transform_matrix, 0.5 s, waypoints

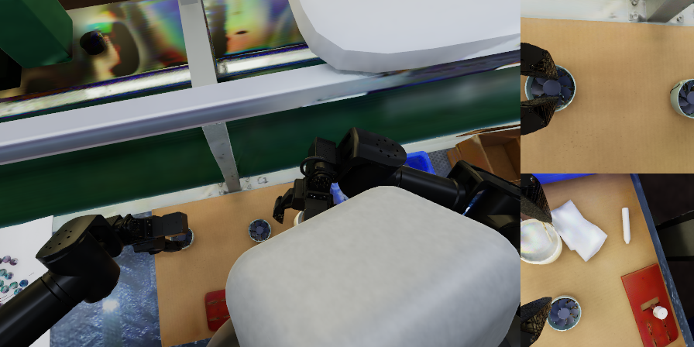R 218 -70 111, -33 13 -93, 35 94 0, 92. L 269 256 28, -1 -31 -95, -100 5 -1, 22. Camera 137 54 843, 32 -7 -95, -21 -98 0
right matrix: -0.873 0.355 -0.335 0.218 0.330 0.935 0.130 -0.070 0.359 0.003 -0.933 0.111; gripper: 0.092
left matrix: -0.054 -0.998 -0.008 0.269 -0.951 0.054 -0.305 0.256 0.305 -0.009 -0.952 0.028; gripper: 0.022

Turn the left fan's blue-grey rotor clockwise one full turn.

right matrix: -0.954 -0.268 -0.130 0.230 -0.266 0.963 -0.036 -0.004 0.135 0.000 -0.991 0.094
left matrix: -0.712 -0.678 -0.184 0.269 -0.655 0.735 -0.175 0.259 0.253 -0.004 -0.967 0.025; gripper: 0.020
